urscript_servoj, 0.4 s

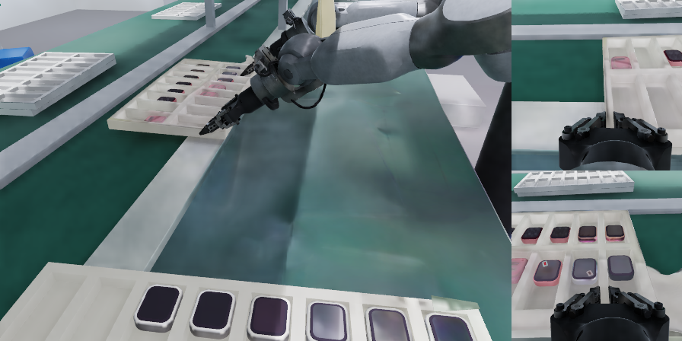R joints 137 -75 -153 69 15 -32 -1, 712 -297 40, 81 1 -59, 1 -100 -1, 14. L joints 18 -65 38 -66 -72 13 -39, 699 130 41, 80 0 -60, 0 -100 0, 13. Camera 408 864 425, 19 -82 -54, -98 -22 -1
servoj([2.3883, -1.3030, -2.6773, 1.2004, 0.2637, -0.5617, -0.0176]) # right
rq_move(215) # right
servoj([0.3101, -1.1297, 0.6703, -1.1532, -1.2621, 0.2313, -0.6742]) # left
rq_move(217) # left

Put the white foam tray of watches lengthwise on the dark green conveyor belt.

servoj([2.6153, -1.3361, -2.7203, 0.8932, 0.2377, -0.4890, -0.0351]) # right
rq_move(255) # right
servoj([0.1906, -1.2731, 0.6780, -0.8278, -1.2424, 0.2412, -0.5113]) # left
rq_move(255) # left
